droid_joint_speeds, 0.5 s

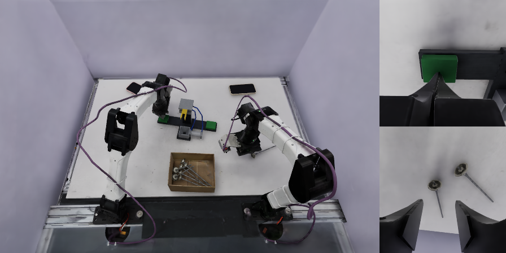R joints 18 85 66 -70 -5 -87, 248 -244 105, 0 9 -100, 96 27 2, 49. L joints -20 133 114 -54 -2 -9, 467 145 42, 30 -6 -95, -18 -98 0, 0. Camera -158 15 926, 53 -1 -85, -2 -100 0

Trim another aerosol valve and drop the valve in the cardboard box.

[-0.16, -0.01, -0.13, 0.09, 0.03, -0.31, 0.43, 0.00, 0.00, 0.00, 0.00, 0.00, 0.00, 1.00]
